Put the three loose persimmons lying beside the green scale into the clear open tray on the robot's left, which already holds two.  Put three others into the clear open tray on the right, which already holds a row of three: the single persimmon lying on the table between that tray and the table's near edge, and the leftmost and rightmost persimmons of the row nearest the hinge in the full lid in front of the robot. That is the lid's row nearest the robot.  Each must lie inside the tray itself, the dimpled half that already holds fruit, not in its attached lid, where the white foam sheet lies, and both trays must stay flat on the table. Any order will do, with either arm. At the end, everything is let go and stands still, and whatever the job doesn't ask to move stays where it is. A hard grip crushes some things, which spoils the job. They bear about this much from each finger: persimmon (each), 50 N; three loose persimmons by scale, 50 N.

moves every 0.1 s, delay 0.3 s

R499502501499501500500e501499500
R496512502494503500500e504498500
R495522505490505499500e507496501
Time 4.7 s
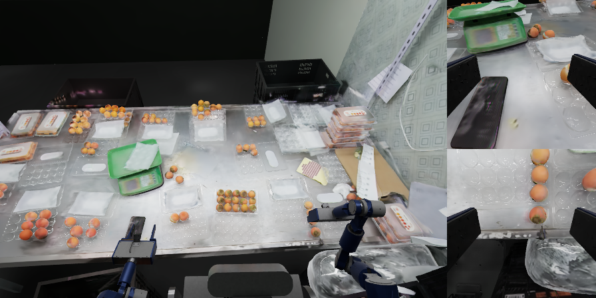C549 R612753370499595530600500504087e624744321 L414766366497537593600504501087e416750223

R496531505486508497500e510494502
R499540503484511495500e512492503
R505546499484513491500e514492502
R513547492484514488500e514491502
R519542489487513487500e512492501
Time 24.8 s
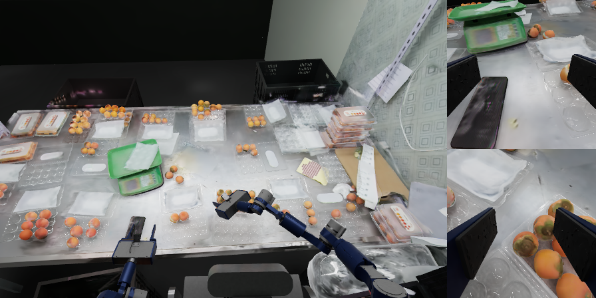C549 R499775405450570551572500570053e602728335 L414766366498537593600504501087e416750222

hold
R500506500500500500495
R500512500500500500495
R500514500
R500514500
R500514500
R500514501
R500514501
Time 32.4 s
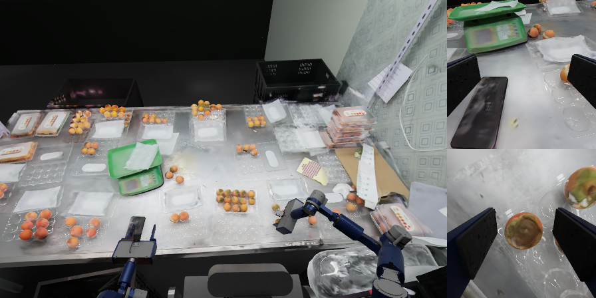C549 R575789384481594528550485585053e651717327 L414766366498537593600504501087e416750222

R500488500
R500486500
R500486501
R500486501
R500486500
R500486500
R500492500
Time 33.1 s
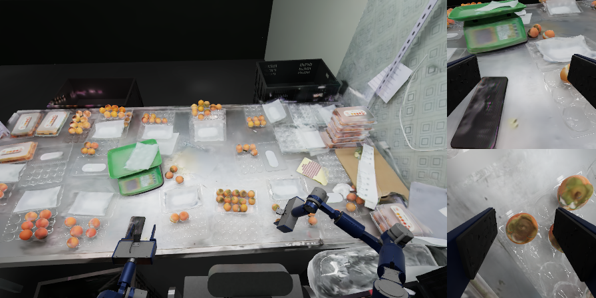C549 R574783384481594528550485585053e651715328 L414766366498537593600504501087e416750222

R500492500501500500533
R500488500500501500533
R500486501500501500511
R500486500
R500486500
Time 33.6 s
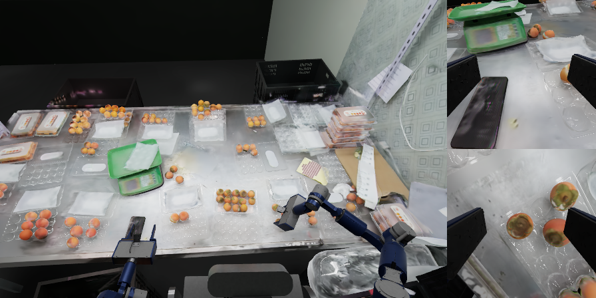C549 R575777384482594528550484585085e652712329 L414766366498537593600504501087e416750222

R500486500
R500486500
R500491501
R500497500
hold
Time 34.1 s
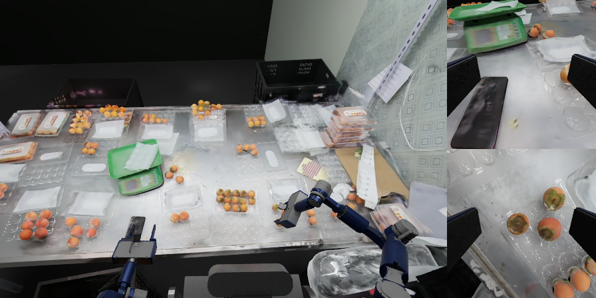C549 R575770384482594528550484585085e652709331 L414766366498537593600504501087e416750223

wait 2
L503502502e499502502
L512505509500502497500e498506510
L523509518499504494500e496512520
L534513527499505492500e493516531
L543514534499507492500e491518540
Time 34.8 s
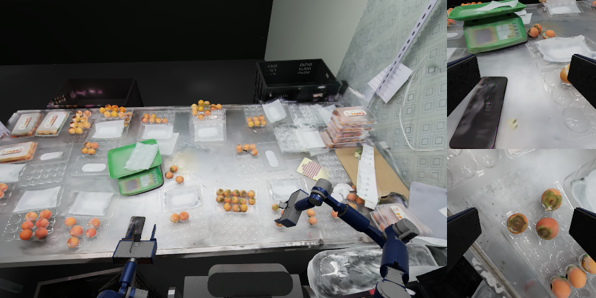C549 R574769384482594528550484585085e652708331 L416767367499537593600502501087e416752226

L550515539498509492500e490518549
L553514542497509492500e489516557
L554513543496509494500e488512563
L551512544496509496500e487507568
L544511546495509498500e486500571
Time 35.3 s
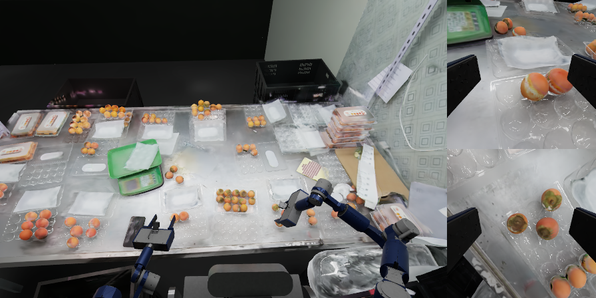C549 R574769384482594528550484585085e652708331 L440776386518540590598486487087e411759248

L534510546494507501500e486493573
L523507547495504504500e487485572
L509505548496501506500e487479568
L494501548496499507500e487473563
L482496548496497508500e488469557
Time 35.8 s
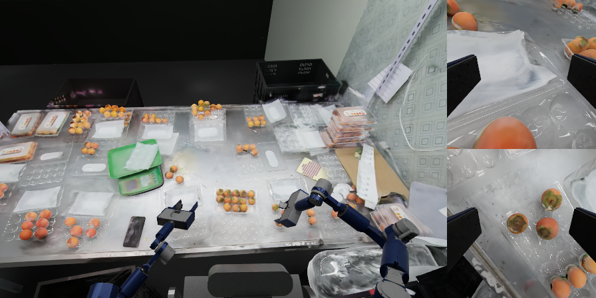C549 R574769384482594528550484585085e652708331 L462784410531549582595481475087e403758284

L474492546498494508500e490467550
L469487543499493508500e491467543
L466485537499493507500e492469534
L468484531500493505500e493474526
L475487522501495504500e495481517
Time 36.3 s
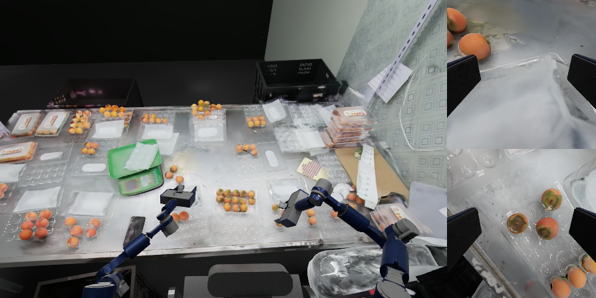C549 R574769384482594528550484585085e652708331 L452783434517558579598494484086e397744312

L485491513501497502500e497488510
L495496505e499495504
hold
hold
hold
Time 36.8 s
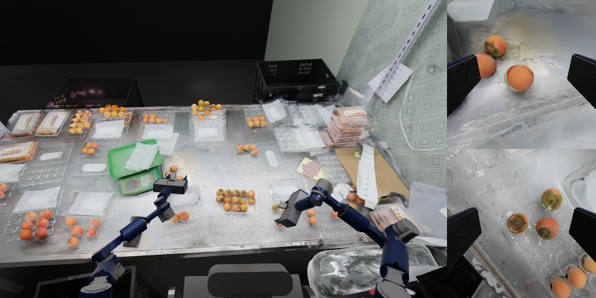C549 R574769384482594528550484585085e652708331 L441778444507559581600499491086e395735322

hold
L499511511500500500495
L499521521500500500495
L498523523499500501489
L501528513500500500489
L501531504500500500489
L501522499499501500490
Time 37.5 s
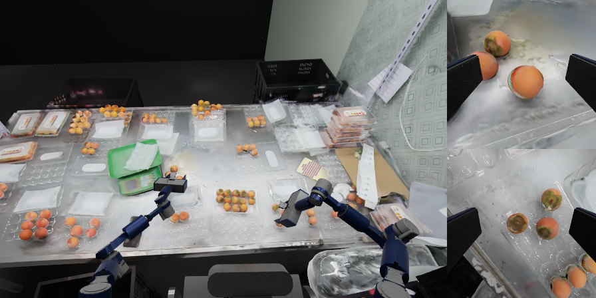C549 R574769384482594528550484585085e652708331 L439786450506560580600500492077e398735324

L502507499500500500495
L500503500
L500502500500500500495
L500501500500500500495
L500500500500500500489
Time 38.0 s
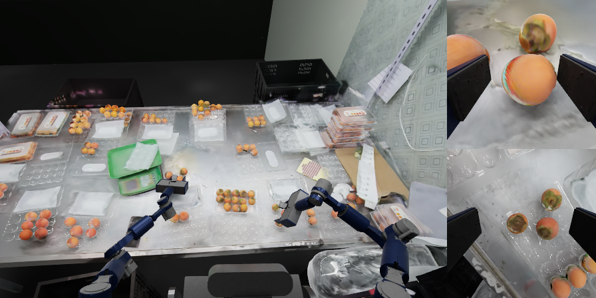C549 R574769384482594528550484585085e652708331 L439794452506559580600501492065e404736325

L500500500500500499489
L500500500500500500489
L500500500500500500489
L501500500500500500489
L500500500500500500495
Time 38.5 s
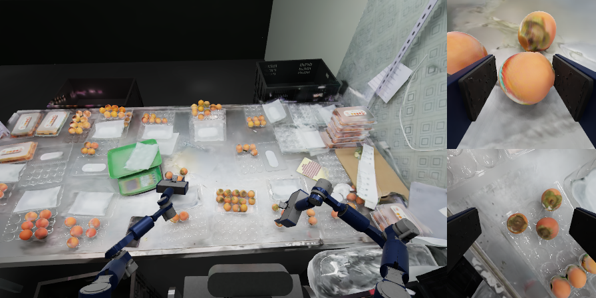C549 R574769384482594528550484585085e652708331 L440795452507559580600500492049e404736325

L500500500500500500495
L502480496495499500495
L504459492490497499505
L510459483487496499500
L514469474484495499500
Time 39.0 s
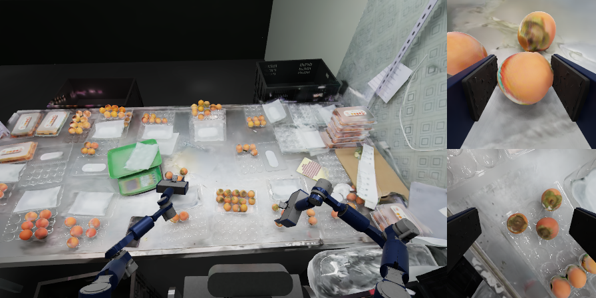C549 R574769384482594528550484585085e652708331 L441793450506563578600500493049e404734326

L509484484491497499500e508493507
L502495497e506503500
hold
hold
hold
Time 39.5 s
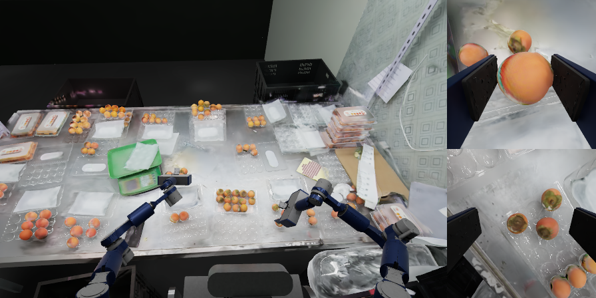C549 R574769384482594528550484585085e652708331 L445778443504575566600496498049e402725333

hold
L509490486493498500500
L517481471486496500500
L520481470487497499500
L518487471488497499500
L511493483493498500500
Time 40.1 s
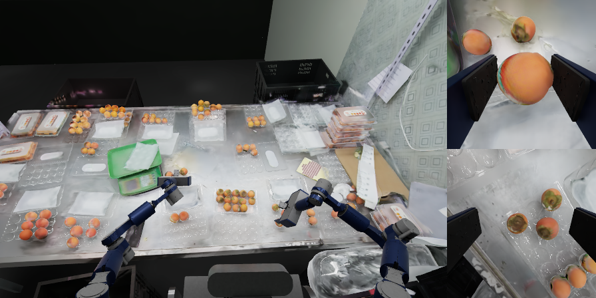C549 R574769384482594528550484585085e652708331 L447775437501581558600497502049e404724334

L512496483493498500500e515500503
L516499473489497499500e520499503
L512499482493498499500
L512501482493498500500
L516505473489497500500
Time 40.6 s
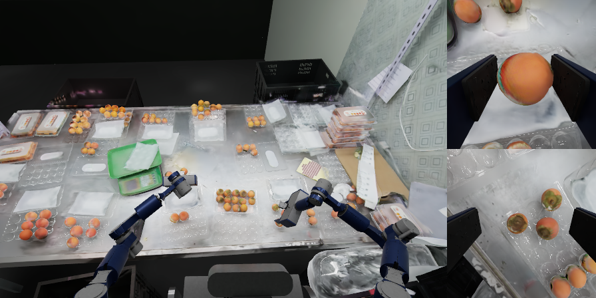C549 R574769384482594528550484585085e652708331 L456772424500591542600497507049e412720338

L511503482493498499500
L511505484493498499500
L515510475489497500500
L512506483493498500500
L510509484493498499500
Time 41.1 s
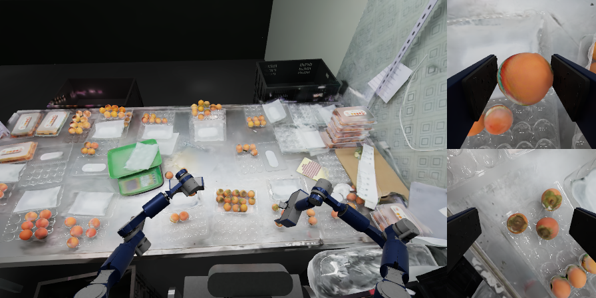C549 R574769384482594528550484585085e652708331 L461774414499596528599498513049e419719339

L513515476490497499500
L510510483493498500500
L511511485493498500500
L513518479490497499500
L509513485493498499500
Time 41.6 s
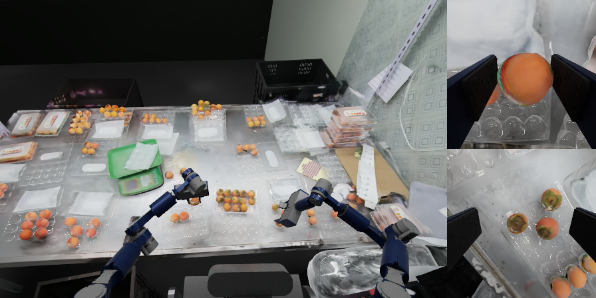C549 R574769384482594528550484585085e652708331 L469779403500599513599498516049e425719340

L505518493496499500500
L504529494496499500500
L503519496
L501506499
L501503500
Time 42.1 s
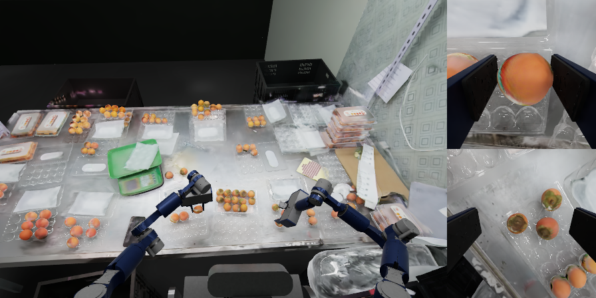C549 R574769384482594528550484585085e652708331 L472790397500600500598500521049e430719339

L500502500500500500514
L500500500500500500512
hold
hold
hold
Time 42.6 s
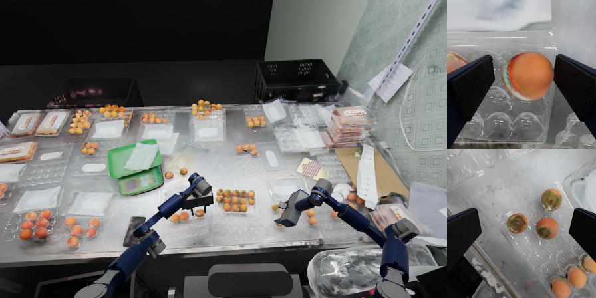C549 R574769384482594528550484585085e652708331 L473792396500600500598500521061e431719339

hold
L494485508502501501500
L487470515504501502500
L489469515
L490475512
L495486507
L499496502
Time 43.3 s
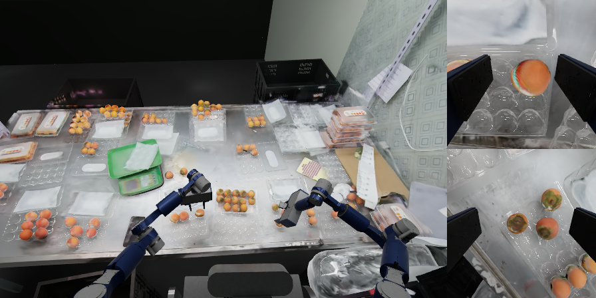C549 R574769384482594528550484585085e652708331 L470783401498600504598501520061e430717340

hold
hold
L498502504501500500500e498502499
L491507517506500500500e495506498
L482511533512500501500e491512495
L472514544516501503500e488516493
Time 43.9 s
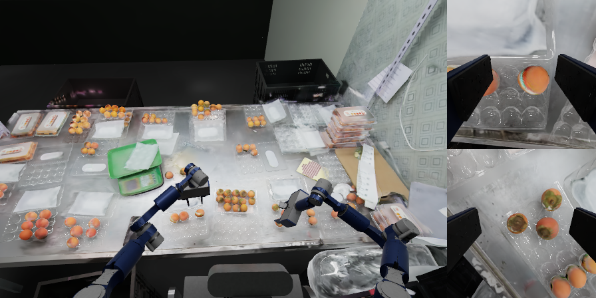C549 R574769384482594528550484585085e652708331 L468779403498600504598501520061e429715341

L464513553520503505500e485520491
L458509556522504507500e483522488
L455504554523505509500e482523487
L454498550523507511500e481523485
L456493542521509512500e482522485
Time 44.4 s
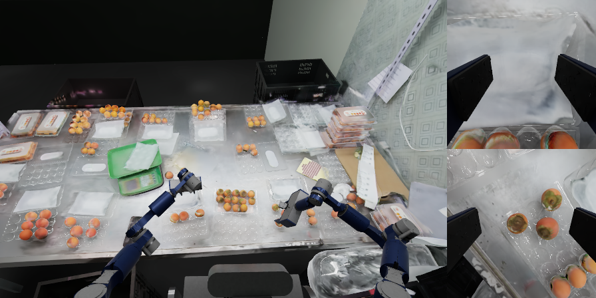C549 R574769384482594528550484585085e652708331 L451785428492593536599502516061e423722338

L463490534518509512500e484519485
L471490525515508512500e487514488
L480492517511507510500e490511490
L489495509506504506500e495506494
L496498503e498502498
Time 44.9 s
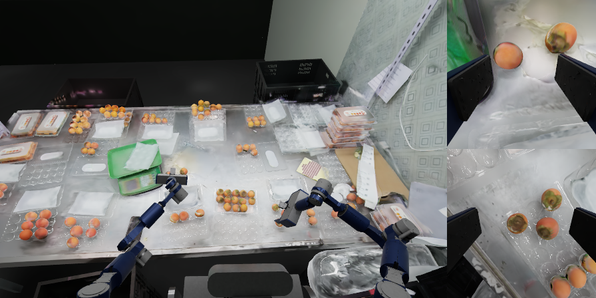C549 R574769384482594528550484585085e652708331 L430781449482570569598520504061e415732331

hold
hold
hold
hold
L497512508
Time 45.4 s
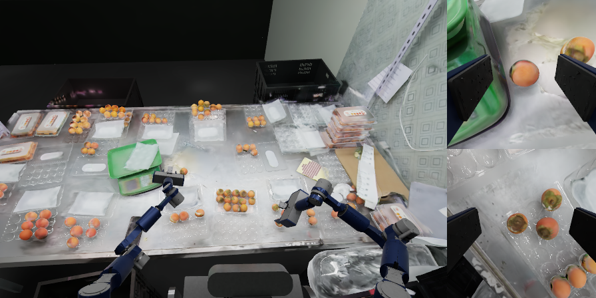C549 R574769384482594528550484585085e652708331 L427780452481565573597525502061e414733330

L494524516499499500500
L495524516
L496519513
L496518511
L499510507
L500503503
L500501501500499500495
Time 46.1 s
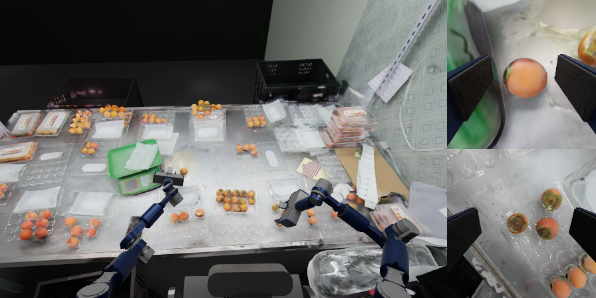C549 R574769384482594528550484585085e652708331 L424792459480566573597526503061e419729333

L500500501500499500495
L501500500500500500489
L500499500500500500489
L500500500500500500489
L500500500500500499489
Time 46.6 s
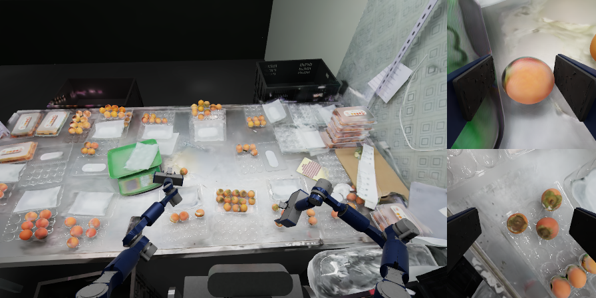C549 R574769384482594528550484585085e652708331 L423793460480566573596526504051e421727335

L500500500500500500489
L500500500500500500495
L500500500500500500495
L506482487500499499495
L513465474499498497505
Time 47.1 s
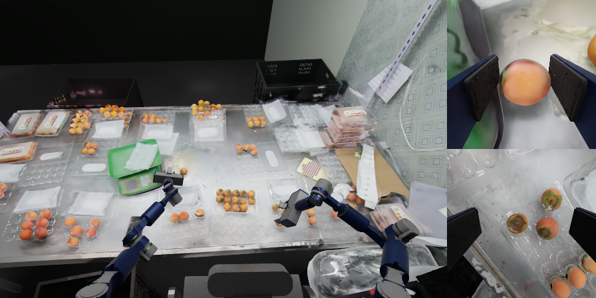C549 R574769384482594528550484585085e652708331 L423793460480565573597526504047e420728334

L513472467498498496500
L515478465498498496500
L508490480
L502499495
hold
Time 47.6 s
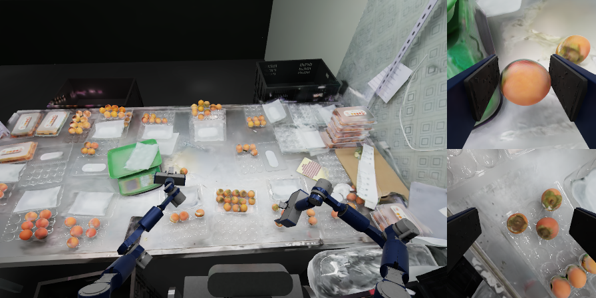C549 R574769384482594528550484585085e652708331 L431779447482568571598520506047e416735329

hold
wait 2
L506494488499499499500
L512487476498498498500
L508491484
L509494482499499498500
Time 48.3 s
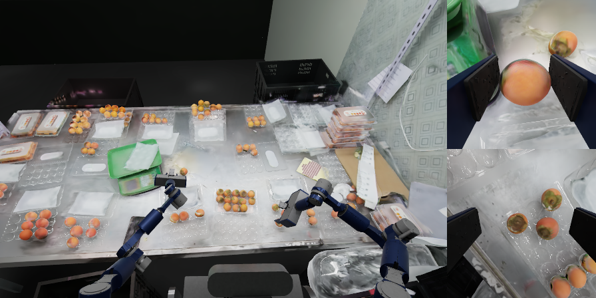C549 R574769384482594528550484585085e652708331 L432778444481569570598519507047e415737326

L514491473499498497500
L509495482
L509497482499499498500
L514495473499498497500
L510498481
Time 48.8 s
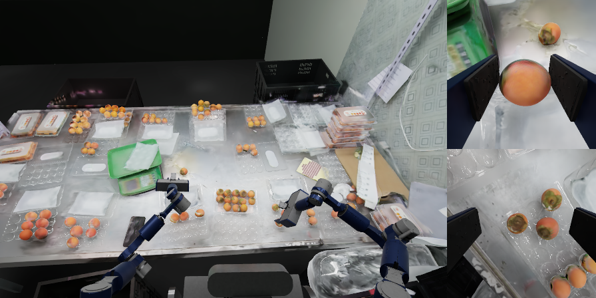C549 R574769384482594528550484585085e652708331 L438773433482571568598516509047e416742322

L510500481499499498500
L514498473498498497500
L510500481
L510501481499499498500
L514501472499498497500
